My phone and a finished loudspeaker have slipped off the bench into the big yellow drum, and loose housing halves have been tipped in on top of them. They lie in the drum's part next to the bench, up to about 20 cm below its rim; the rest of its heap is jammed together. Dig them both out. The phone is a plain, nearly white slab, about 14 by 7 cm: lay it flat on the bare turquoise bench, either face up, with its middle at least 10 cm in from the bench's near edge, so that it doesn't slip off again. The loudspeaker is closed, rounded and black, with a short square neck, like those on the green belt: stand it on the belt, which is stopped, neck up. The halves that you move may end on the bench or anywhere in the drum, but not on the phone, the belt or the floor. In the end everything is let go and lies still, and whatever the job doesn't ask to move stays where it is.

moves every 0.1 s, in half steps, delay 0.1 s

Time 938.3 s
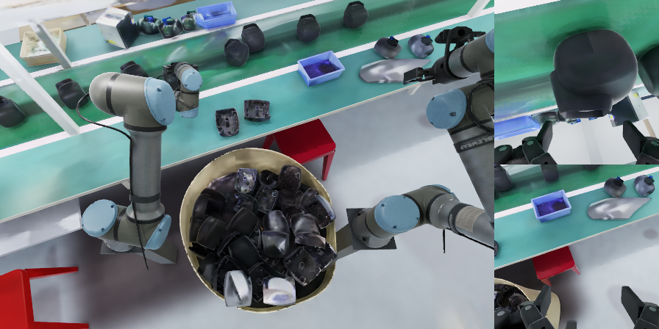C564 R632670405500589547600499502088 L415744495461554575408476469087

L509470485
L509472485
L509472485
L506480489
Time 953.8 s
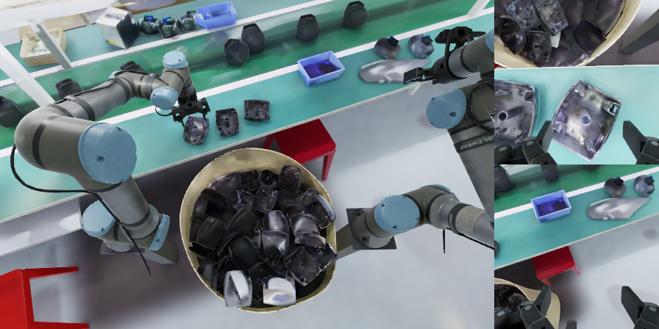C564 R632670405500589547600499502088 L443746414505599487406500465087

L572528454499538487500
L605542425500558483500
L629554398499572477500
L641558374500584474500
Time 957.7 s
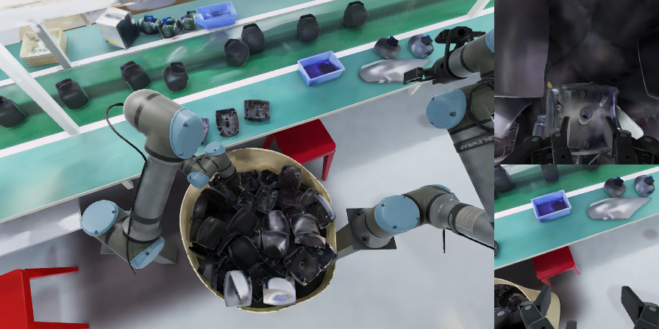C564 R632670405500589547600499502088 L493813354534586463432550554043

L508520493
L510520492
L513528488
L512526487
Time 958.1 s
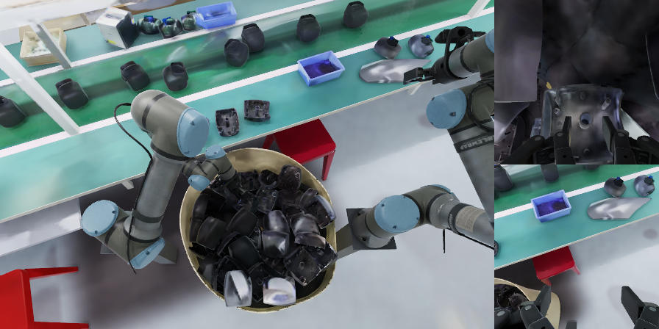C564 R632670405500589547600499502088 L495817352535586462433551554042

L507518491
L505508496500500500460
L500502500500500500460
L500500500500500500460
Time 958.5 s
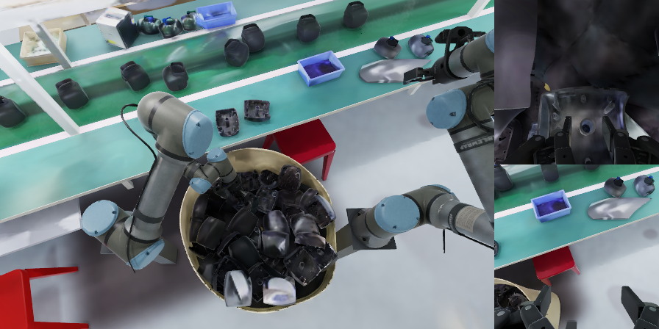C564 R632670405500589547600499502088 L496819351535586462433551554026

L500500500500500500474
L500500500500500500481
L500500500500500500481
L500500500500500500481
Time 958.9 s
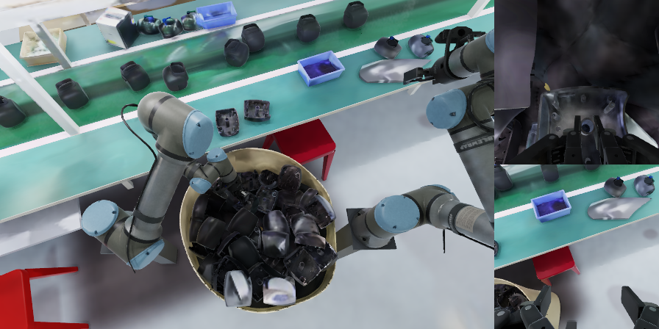C564 R632670405500589547600499502088 L495820351535586462433551554018

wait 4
L502490506
L505480511
L507470517
L508470519
L508470519
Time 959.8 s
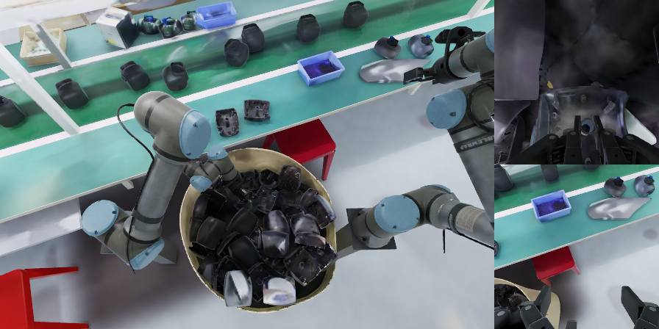C564 R632670405500589547600499502088 L496816353535586462433551554018

L508470519
L508470519
L508470519
L506478515
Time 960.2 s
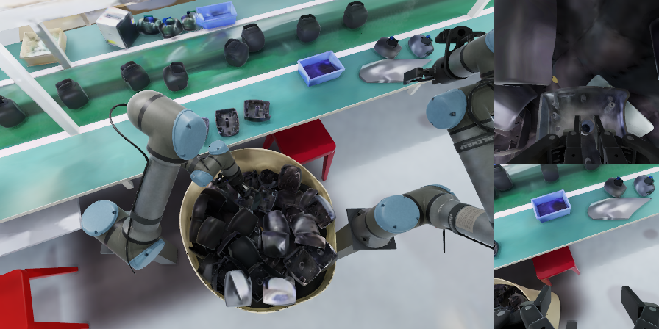C564 R632670405500589547600499502088 L498811356535586462433551554018

L504488509
L502496504
hold
hold
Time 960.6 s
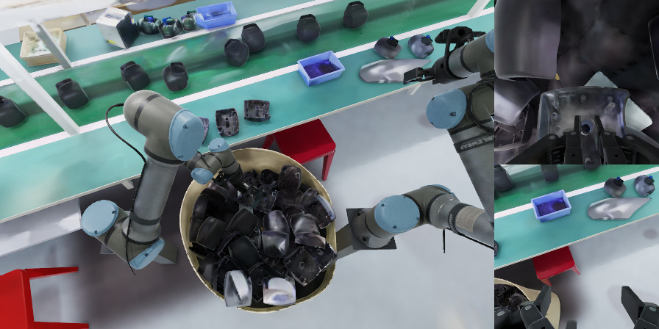C564 R632670405500589547600499502088 L498809357535586462433551554018

L500494504
L499480513
L496458528
L493432542
L487410553
L482390557
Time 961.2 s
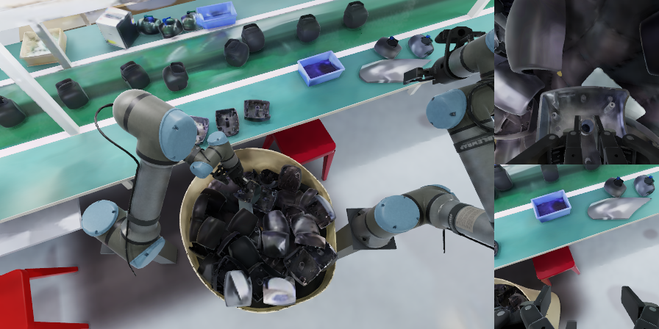C564 R632670405500589547600499502088 L497799363535586462433551554018

L473374556
L466362550
L457350543
L451344533
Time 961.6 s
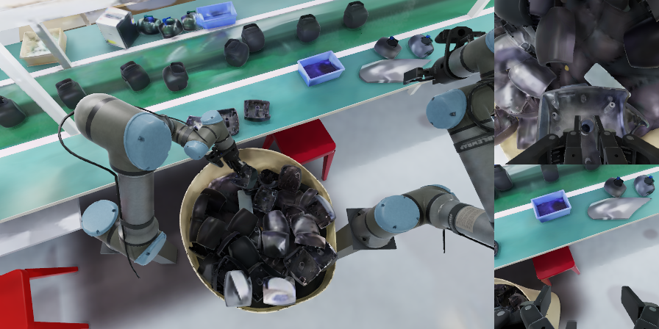C564 R632670405500589547600499502088 L491775372535586462433551554018

L444342521
L440346507
L439350493
L440362481
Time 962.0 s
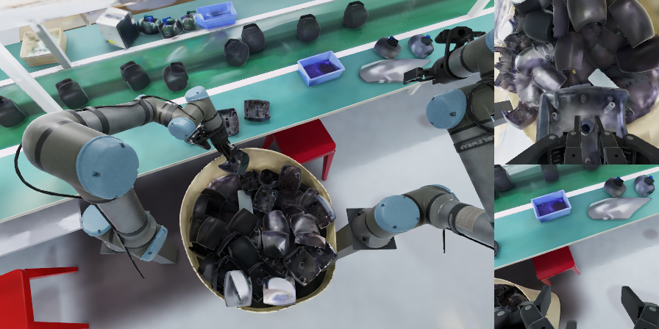C564 R632670405500589547600499502088 L480747374535586462433551554018

L444376473
L449394471
L458414470
L469436476
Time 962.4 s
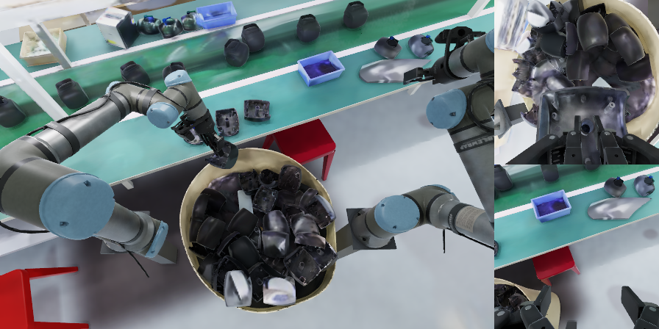C564 R632670405500589547600499502088 L471727369535586462433551554018

L481462484
L491482495
L497496499
hold
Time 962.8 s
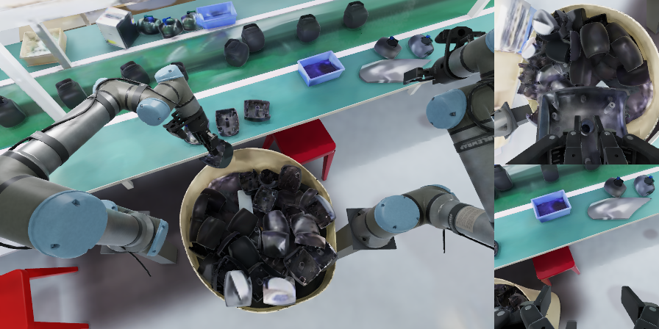C564 R632670405500589547600499502088 L468722367535586462433551554018

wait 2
L477512524495490509490
L416544581484468530490
L331584646468440558490
L251612674454420577490
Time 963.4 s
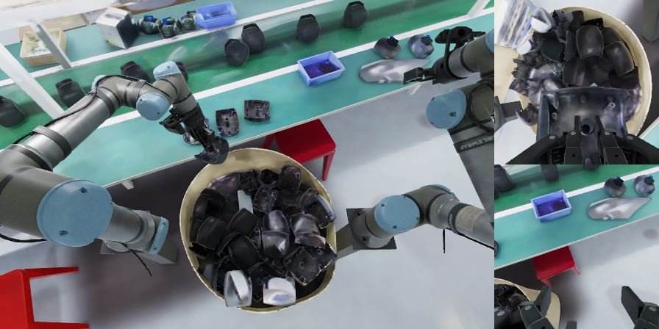C564 R632670405500589547600499502088 L455729379527588460417543537018

L319578612466444555490
L308574586467448552490
L315566564468454548490
L306568564468452548490
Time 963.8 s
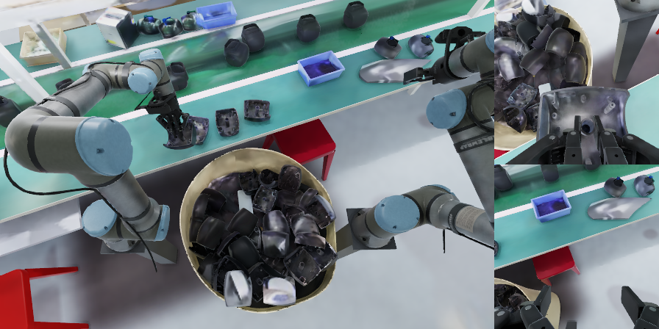C564 R632670405500589547600499502088 L417744400512584447401511494018

L408532522483478522490
L477510503496496506490
hold
hold
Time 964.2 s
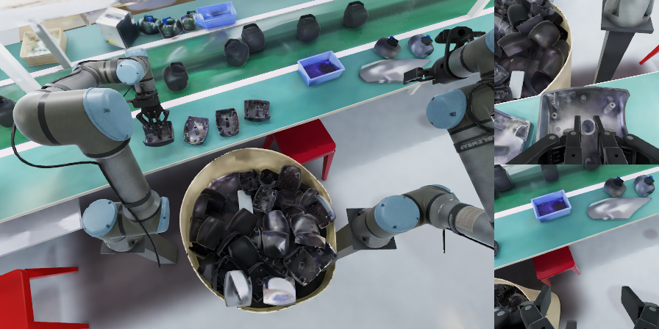C564 R632670405500589547600499502088 L405748402509581442401500485018

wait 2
L502514499
L502526499
L502534499
L499530498
L499530498
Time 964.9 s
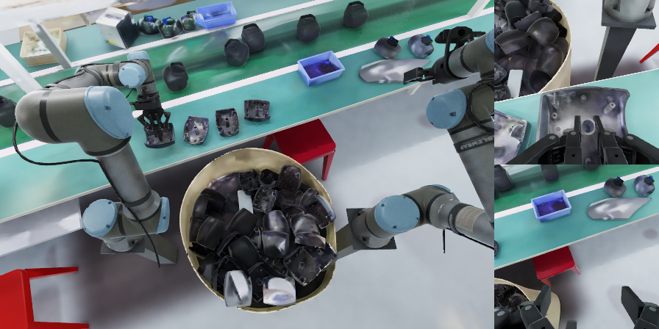C564 R632670405500589547600499502088 L405753402509581442401500485019

L499532498
L500534500
L500532500
L500520500498500501523
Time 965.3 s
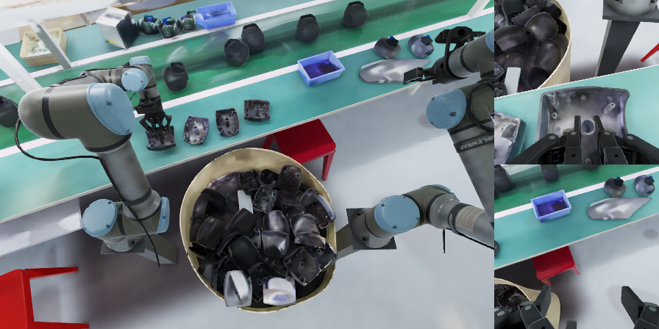C564 R632670405500589547600499502088 L405759402509581442401500485019

L499508498498500501523
L500500500498500501523
L500500500500500500515
hold
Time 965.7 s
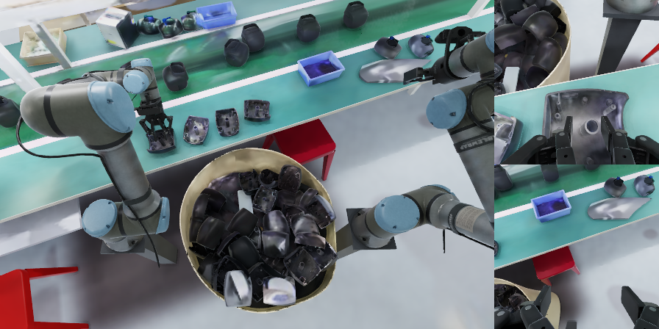C564 R632670405500589547600499502088 L405760402509580441401500485041

hold
hold
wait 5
L501488502500500500511
L500476506500500500511
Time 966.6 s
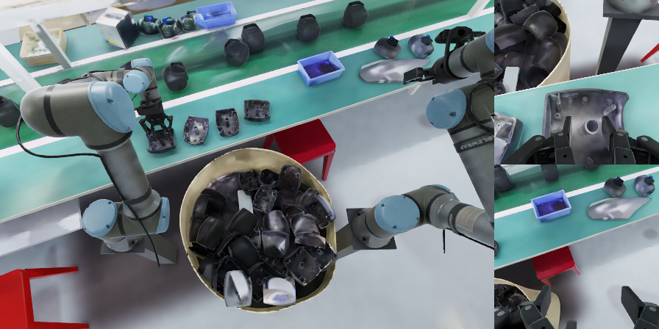C564 R632670405500589547600499502088 L405759402509581441401500485042

L499466509497500499510
L499466509
L499466509
L499466509
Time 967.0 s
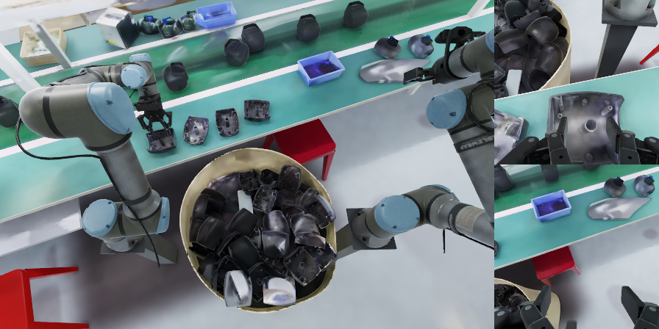C564 R632670405500589547600499502088 L405754403509580440401500485052

L499476507
L502478499492500497536
L504476494487500494536
L505468491482498492535
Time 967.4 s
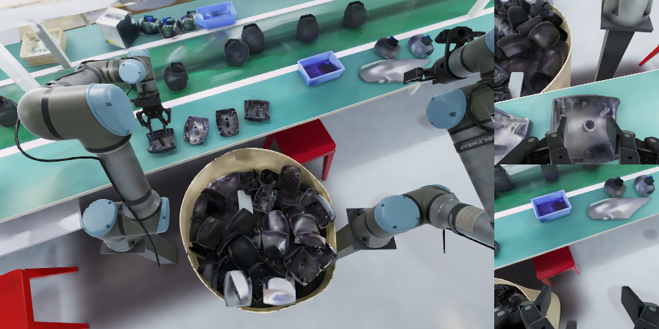C564 R632670405500589547600499502088 L405749403510577437401501485065

L503468490483498494522
L502480495488500496509
L500492500
L500502500
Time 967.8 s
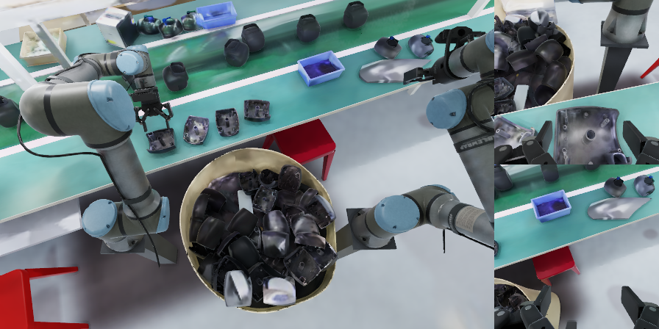C564 R632670405500589547600499502088 L406745402512572432401502485087

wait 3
L505504502503500501500
L524508505507500506500
L549514510513500516500
L579516513521500524500
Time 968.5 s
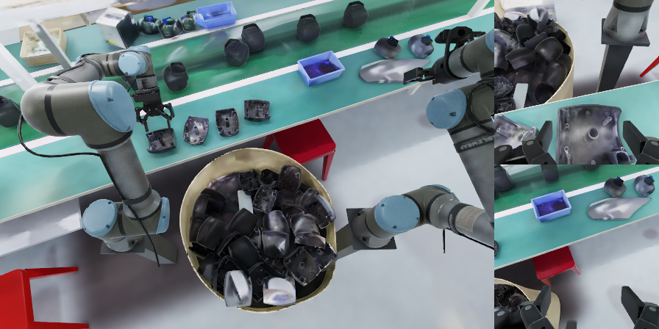C564 R632670405500589547600499502088 L410746403510575434401499485087

L603520514528500527500
L626518512537498528500
L643514507543496526500
L658508496546494522500
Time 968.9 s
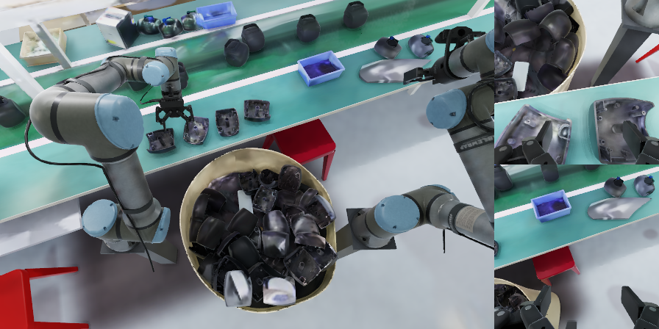C564 R632670405500589547600499502088 L431750405496587452403485482087

L669502485547492515500
L672494471549490508500
L667486460546488501500
L657482451541488494500
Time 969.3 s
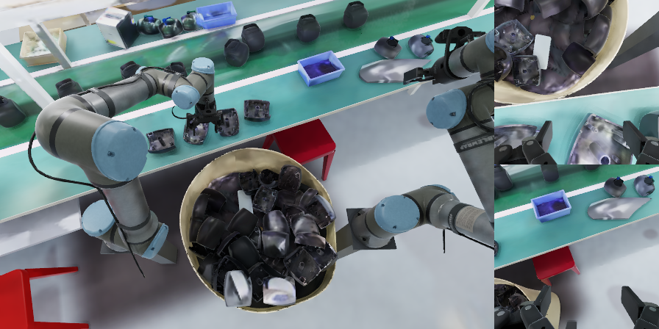C564 R632670405500589547600499502088 L461749401492597479405486472087

L642478447535488490500
L618478446528490489500
L589480453521494489500
L554488469512496493500
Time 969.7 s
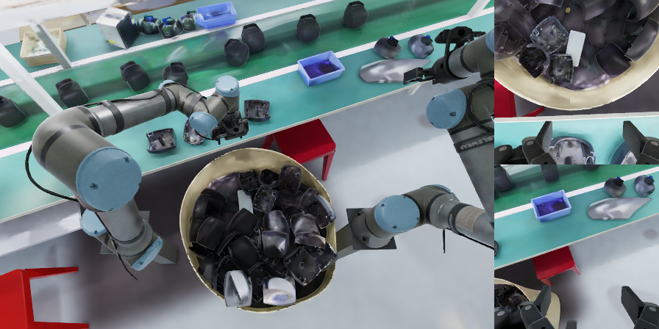C564 R632670405500589547600499502088 L484746392499600497407498464087

L523494487506498498500
L505496496
hold
hold
